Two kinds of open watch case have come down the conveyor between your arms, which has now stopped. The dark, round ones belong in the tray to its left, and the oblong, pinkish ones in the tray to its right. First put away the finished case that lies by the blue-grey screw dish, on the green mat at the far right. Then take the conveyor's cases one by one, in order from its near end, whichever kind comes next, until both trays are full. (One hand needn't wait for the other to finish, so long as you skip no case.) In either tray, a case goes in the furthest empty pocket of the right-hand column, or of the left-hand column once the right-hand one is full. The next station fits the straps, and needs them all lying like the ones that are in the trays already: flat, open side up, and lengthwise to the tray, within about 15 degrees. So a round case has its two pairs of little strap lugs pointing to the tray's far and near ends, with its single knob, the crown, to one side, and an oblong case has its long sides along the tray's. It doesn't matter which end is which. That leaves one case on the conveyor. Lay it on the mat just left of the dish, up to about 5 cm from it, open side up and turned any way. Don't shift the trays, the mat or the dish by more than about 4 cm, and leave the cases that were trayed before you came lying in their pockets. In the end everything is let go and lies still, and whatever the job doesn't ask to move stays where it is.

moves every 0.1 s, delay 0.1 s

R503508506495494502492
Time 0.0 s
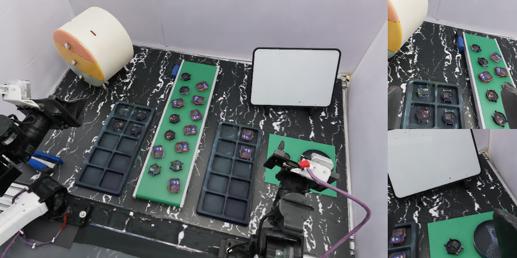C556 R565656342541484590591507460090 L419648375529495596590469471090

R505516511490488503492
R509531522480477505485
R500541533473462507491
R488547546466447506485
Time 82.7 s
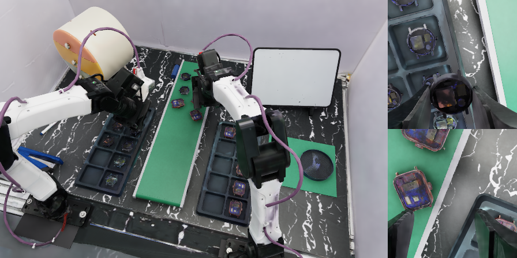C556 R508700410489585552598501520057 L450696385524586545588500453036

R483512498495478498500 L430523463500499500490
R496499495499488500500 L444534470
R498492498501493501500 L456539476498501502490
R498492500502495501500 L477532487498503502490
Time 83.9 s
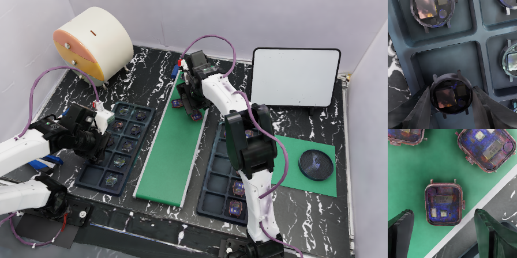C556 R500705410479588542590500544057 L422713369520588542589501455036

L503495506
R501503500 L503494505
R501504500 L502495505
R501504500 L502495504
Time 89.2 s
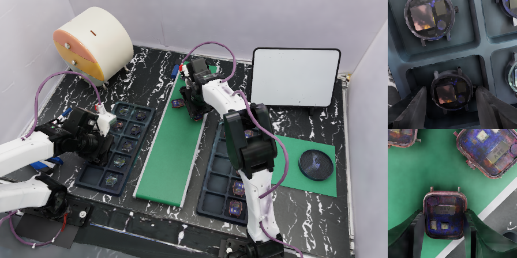C556 R501711410479588542590501543036 L423718370522587544589500455045

L503462505504500498500
R499479502502500501490 L502450504503500498500
R498460504504500501490 L501445503
R508451493504507502490 L497459497498500502509
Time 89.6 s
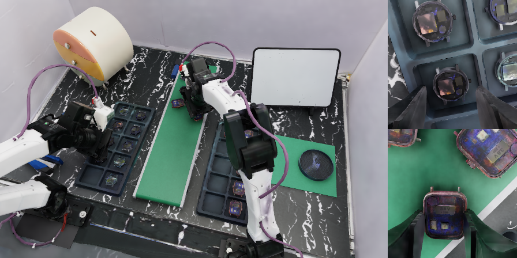C556 R501711410479588542590501543036 L424711371524585547589500455045

R517448482505514502490 L494472491494500504509
R535457460503526501490 L493486490493500505508
R548466447502535501490 L495493492494500504500
R558492441500542500490 L496498495495500503500
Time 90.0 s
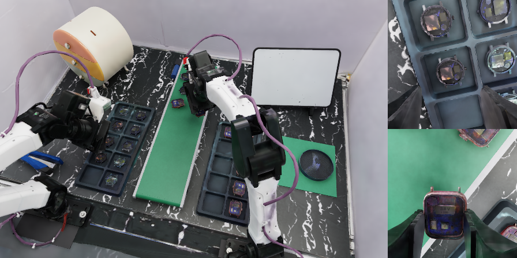C556 R502700406481587546593501537036 L424700372524585547589499455053

R562513443500547500490 L497498497497500503500
R557532454500543499490 L499496500
R548540464501539499490 L500495501
R531533483503527499490 L500494502
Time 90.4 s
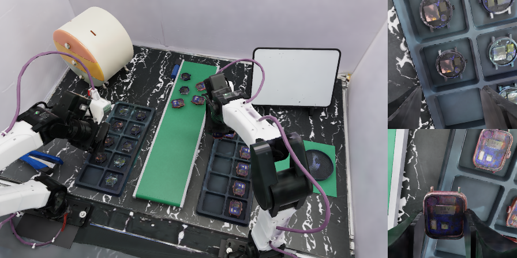C556 R518701385499589546600501500036 L423701370522587544589500455054

R519524497505517499490 L500495502
R511508507507510499490 L499496501
R508501510507506499490
R509500506504505498490
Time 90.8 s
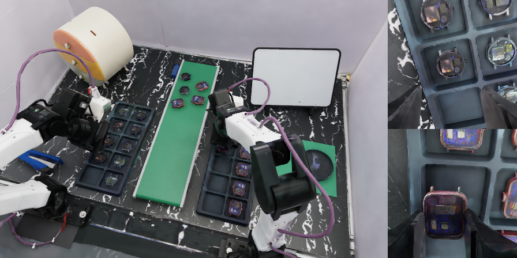C556 R524711379508589544598500481036 L423699370522587543589500455054

R509501503503504498490
R510501501502504498490
R509501501502504498490
R509501500501503498490
